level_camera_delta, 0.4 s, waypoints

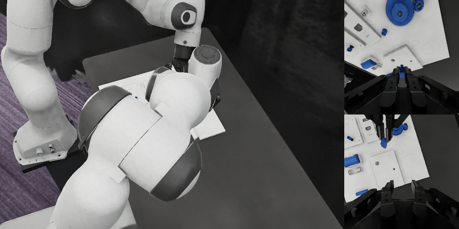R 80 982 748, -2 98 21, 100 1 7, 40. L 26 1019 878, -14 81 -56, 97 2 -22, 11. Camera 1140, 0 80 59, 100 0 0

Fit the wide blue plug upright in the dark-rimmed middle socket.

R498498495500500499499 L456516546507564508489
